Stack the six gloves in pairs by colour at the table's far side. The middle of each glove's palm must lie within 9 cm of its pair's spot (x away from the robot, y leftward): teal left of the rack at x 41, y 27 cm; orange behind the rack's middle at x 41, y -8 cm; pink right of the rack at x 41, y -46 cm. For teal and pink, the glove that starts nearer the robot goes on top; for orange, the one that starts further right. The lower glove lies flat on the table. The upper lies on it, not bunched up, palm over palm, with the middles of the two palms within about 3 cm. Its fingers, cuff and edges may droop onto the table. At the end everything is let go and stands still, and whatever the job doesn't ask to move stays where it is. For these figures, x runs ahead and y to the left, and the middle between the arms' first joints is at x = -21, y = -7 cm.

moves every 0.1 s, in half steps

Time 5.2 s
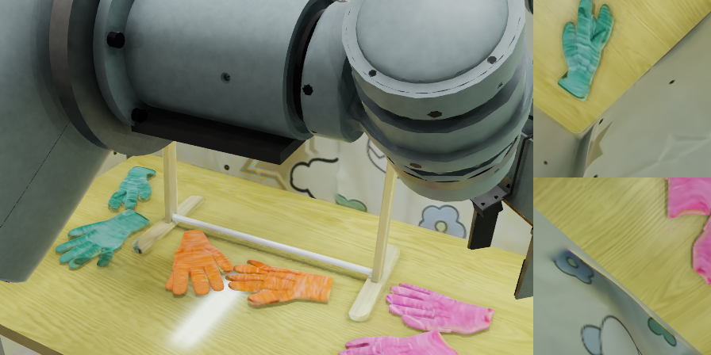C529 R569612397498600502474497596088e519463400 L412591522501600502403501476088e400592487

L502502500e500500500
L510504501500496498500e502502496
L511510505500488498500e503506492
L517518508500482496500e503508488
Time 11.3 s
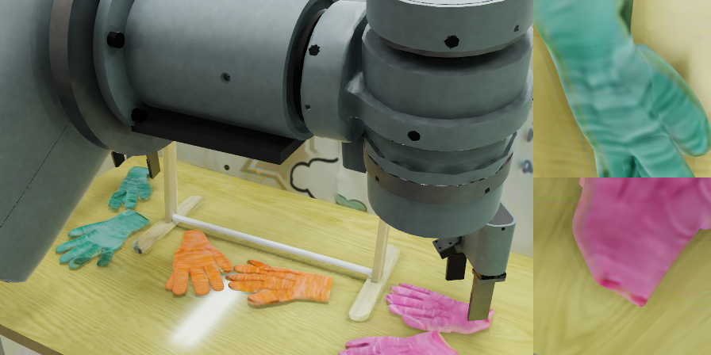C529 R577655436505600501493500600088e532501423 L429657548505598520589505456088e395613458

R518516502500508500500 L501514506483484504500e494480550
R518518502500508500500 L501516506481482504500e489480555
R516518500500510500500e534510498 L497516508481482504500
R518516500500510500500e539506497 L499514506481484504500
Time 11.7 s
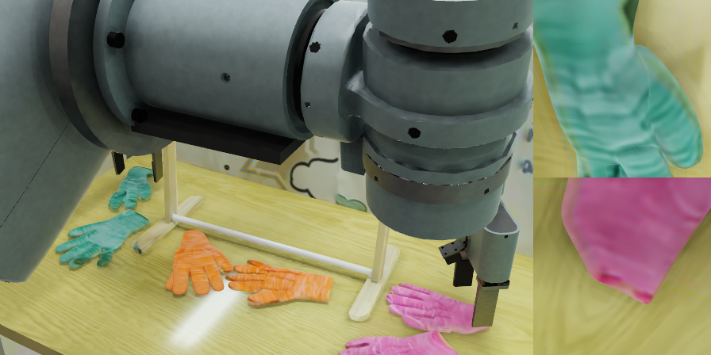C529 R579658437505600500498500600088e535503424 L429661549501600507594502466088e395609467

R516516502500510502500 L501514506486488502500
R516518502500510500500 L501514508490490501500e490484533
R514520502500506500500 L501514506496494502500e483494524
R510520499 L497516508
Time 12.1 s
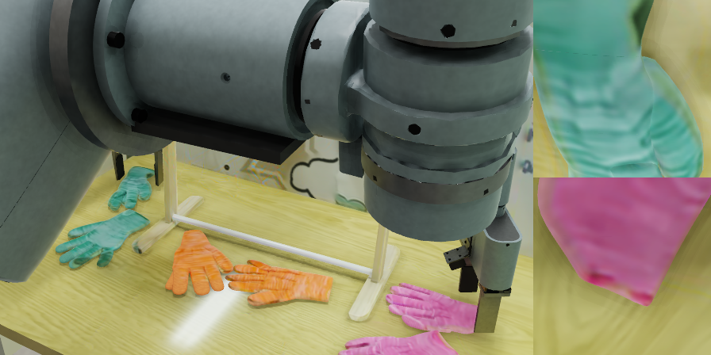C529 R582663438504600500504500600088e540507424 L429665550499600499596501473088e394606474

R508520499e527510497 L499516506
R508518499e529508497 L500514504
R506510499 L498508502
R500508498 L498506500e485502508
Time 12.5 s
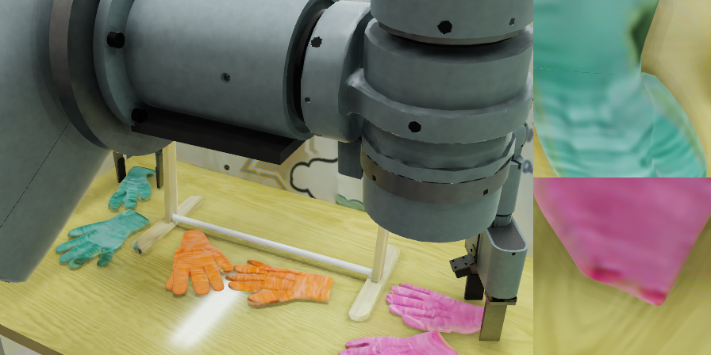C529 R584666437504600500505500600088e544509424 L430666551499600499596500473088e394606474

R500506500 L500506500e483502510
R500506500 L496506502
R500506502 L498506500
R500502500500500500495 L500504500500500500495
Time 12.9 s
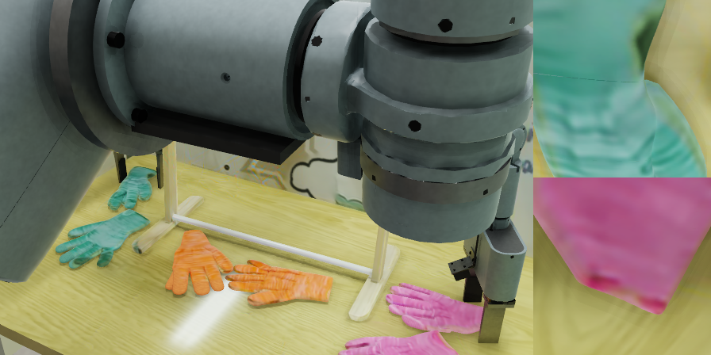C529 R584667437504600500505500600087e544510424 L430667551499600500596500473087e392606475

R500500500500500500495e510494497 L500500500500500500495
R500500500500500500491e510496497 L500500500500500500491
R500500500500502500491 L500500502500500500491
R500500502500500500491 L500500502500500500491
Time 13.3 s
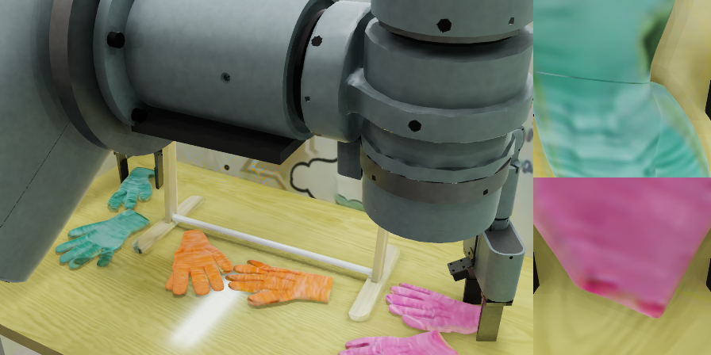C529 R584667437504600500505500600076e545510424 L430667551499600499596500473076e392606475

R500500500500500500491 L500500500500500500491
R500500500500500500491 L500500500500500500491
R500500500500500500491 L500500500500500500491
R500500500500500500491 L500500500500500500491
